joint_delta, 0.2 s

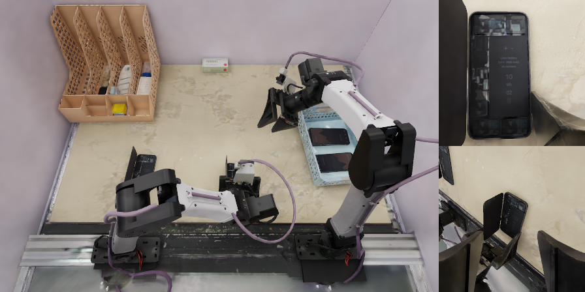R joints 9 106 88 -54 -39 10, 353 -134 153, 13 66 -74, 14 -75 -64, 64. L joints -78 112 63 -25 -53 -68, 186 -34 20, 80 0 -60, -2 -100 -3, 72. Camera -111 33 859, 48 -1 -88, -2 -100 1

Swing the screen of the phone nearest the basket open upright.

R383567645236556110522 L518399463475521534489
